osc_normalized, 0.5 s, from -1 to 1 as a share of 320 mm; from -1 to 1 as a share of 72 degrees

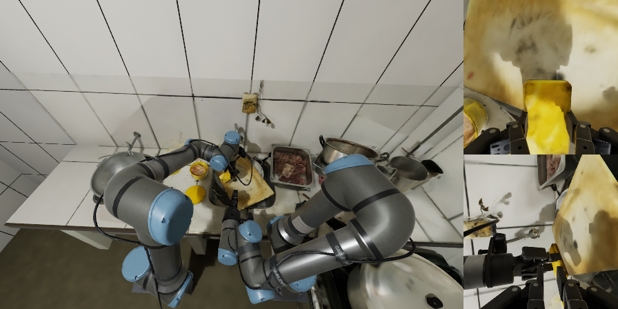R 320 -54 193, 97 -8 -24, -24 6 -97, 20. L 479 -12 131, 3 4 -100, -68 -73 -5, 50. Camera -121 -46 984, 67 2 -75, 4 -100 1

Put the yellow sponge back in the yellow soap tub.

[0.000, 0.000, 0.000, 0.000, 0.000, 0.000, 0.55, 0.022, 0.077, 0.032, 0.036, -0.035, 0.008, 0.79]
